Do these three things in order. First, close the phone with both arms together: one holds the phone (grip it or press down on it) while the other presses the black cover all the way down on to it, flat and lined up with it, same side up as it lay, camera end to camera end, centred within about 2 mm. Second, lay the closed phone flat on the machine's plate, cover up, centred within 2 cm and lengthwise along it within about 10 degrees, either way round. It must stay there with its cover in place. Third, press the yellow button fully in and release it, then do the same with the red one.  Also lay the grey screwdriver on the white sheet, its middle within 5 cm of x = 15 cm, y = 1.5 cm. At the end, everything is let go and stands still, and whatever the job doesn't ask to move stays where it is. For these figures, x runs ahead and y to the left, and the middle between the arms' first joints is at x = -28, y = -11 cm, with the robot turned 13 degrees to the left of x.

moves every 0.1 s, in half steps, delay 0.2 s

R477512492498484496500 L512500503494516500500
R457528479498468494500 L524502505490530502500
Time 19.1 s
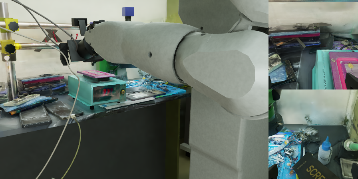C514 R551531534450537578584498554089e635519399 L447531466447537577582499557089e541519337

R448534479496462491500 L523502503487538505500
R450534480496462491500 L521498504487538505500
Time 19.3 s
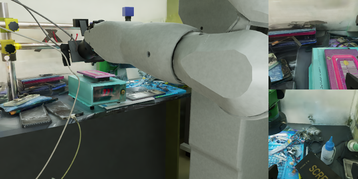C514 R548532533445538575580498560089e637519401 L450532467453539579586499551089e538519335

R447532481497462493500 L524498505486538504500
R448532481499462492500 L524498505486538504500
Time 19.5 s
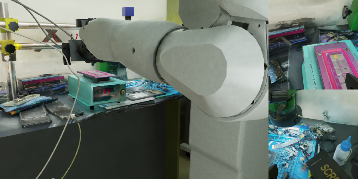C514 R543536530436540566571497571089e642519407 L452533468464542583592503539089e530518330

R448532481498462490500 L525496509487538505500
R449530482498462490500 L523496508487538505500
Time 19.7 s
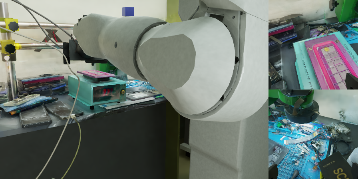C514 R537539528429543556560496580089e645520414 L455534468475546585597504526089e521517326

R450530484499462492500 L523500508489538505500
R451532486499462492500 L521502509489538505500
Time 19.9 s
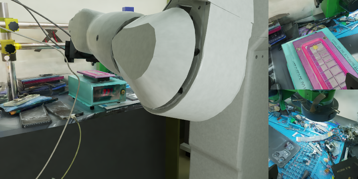C514 R530543525422546542545496589089e648520424 L460533469490551585599506508089e509515323

R450532484497462493500 L521504509487538505500
R449530487499462492500 L521502509487538505500
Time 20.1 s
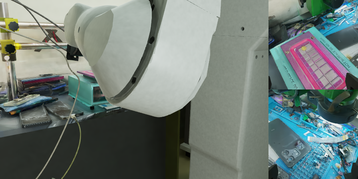C514 R526546523419548533536496593089e649520430 L462533469498553585600507497089e502514322

R446526490499464492500 L518502507487536505500
R444526491499464492500 L518504507489536505500
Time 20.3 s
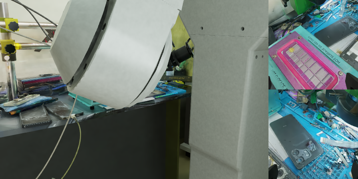C514 R520549520416550520522497598089e649520439 L466534470510557582598507483089e492511322

R441522494500466494500 L516506508489536505500
R437522494500468494500 L513506510489534505500
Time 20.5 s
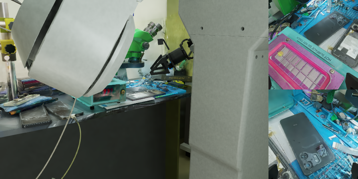C514 R515552518415553508508499600089e647521447 L469535470520561577595507470089e483509323

R452516499500478496500 L504502509493522505500
R450514499500478496500 L502500510495522504500
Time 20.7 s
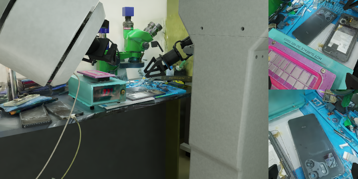C514 R509555516416554497496499600089e643521455 L472536470530564571590505457089e475507325

R445518493500474496500 L512504508493528503500
R449520491500476494500 L516508506493524503500
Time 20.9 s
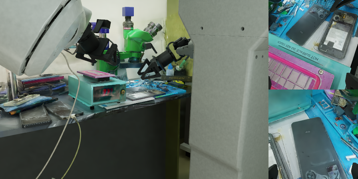C514 R503556516417556490487500599089e638521461 L473536471534566566586505450089e469505328

R452508501499482498494 L500496511496518506500
R458508498499484498494 L499498509497518503500
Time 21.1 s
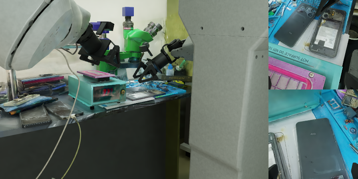C514 R499560514421558481478501597089e634521466 L477538471542568560581502441089e465504331

R464514496498486496500 L508502508496518502500
R470510491499486498500 L503502507497512503500
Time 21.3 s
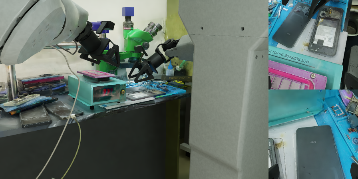C514 R495560514422558476472501596085e629520470 L477538472544570556577503436089e461503333

R475510493499490498500 L500500506499510503500
R486506497 L500498504501506502500
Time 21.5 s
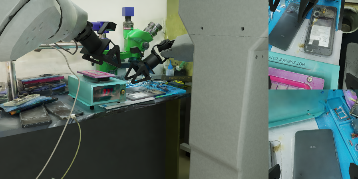C514 R491561514424559472467502594083e625520473 L478538472547571552573502432089e459502336

R490508498 L502502504498508501500
R496514495 L507504501496512502500
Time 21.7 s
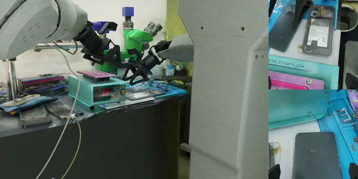C514 R490562514425559470464503593083e623520475 L478538472549571550571502429089e457502337

R497520493 L507502506496516502500
R497520493 L503500507497516503500
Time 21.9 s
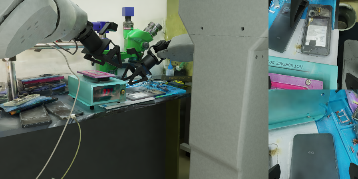C514 R489563514425559469464503593083e622520475 L480539472551572546567500426089e456502339

R495518493 L501500508497514503500
R495512493 L499498507499508503500
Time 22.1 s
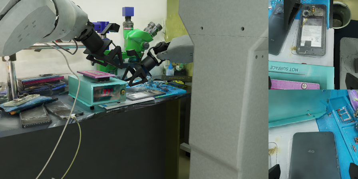C514 R489564514425559469464503593083e622520475 L481539472553573543564499423089e455502341

R495506493 L496498506
R498502494 L496500502
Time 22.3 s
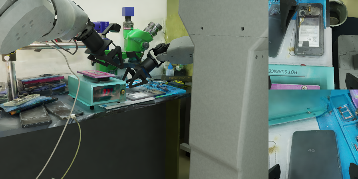C514 R489566513426559469464503593083e621520474 L481539473554574539560499420089e453501343

R498502494
R498502496
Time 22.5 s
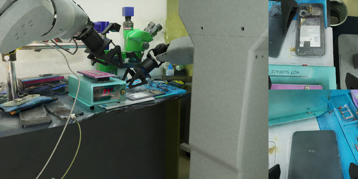C514 R488566513426559469464503593083e621520474 L481539473554574540560499420089e453501344

hold
hold
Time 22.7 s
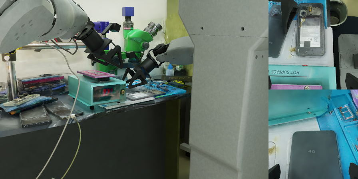C514 R488566513426559469463503593083e621520474 L481539473554574540560499420089e453501344

hold
hold
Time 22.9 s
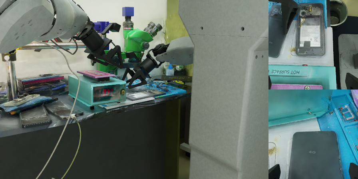C514 R488566513426559469463503593083e621520474 L481539473554574540560499420089e453501344

R500508500
R500514500
R500514500
R500512500
R501512502
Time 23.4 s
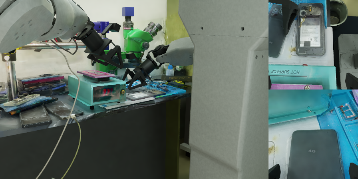C514 R488567513426559469463503593083e620521474 L481539473554574540560499420089e453501344

R501516502
R500516500
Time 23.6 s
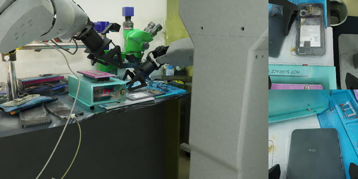C514 R488568513426559469463503593083e620521474 L481539473554574540560499420089e453501344

R499508498
hold
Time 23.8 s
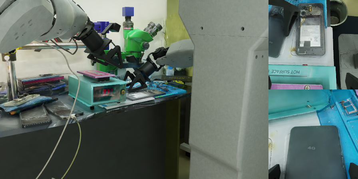C514 R488570513426559469463503593083e620521474 L481539473554574540560499420089e453501344

hold
hold
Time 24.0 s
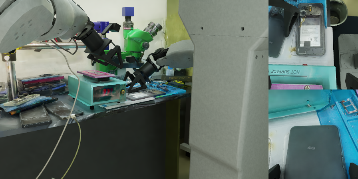C514 R488570513425559469463503593083e620521474 L481539473554574540560499420089e453501344

R500502500500498500480
R500502500500498500480
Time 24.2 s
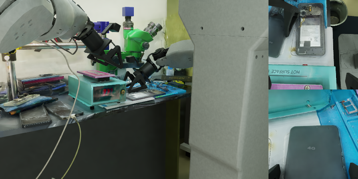C514 R488570513425559469463503593083e620521474 L481539473554574540560499420089e453501344

R503502501500500500488
R503502501500500500489
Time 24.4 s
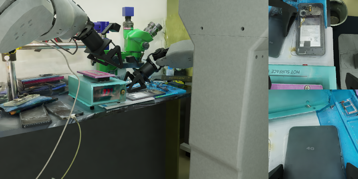C514 R488570513425559469463502593075e620521474 L481539473554574540560499420089e453501344

R501500502500500500489
R504488498
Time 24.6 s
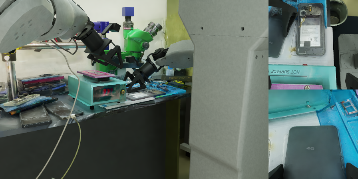C514 R488570513425559469463502593075e619521474 L481539473554574540560499420089e453501344

R508478492
R513468484500496500490
R520470481500492500490
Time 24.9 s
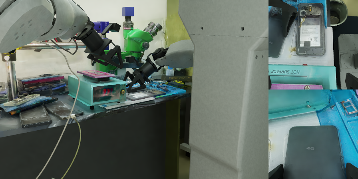C514 R488569512425559469463502593075e620521474 L481539473554574540560499420089e453501344

R530478472500478500490
R536484463500466500490
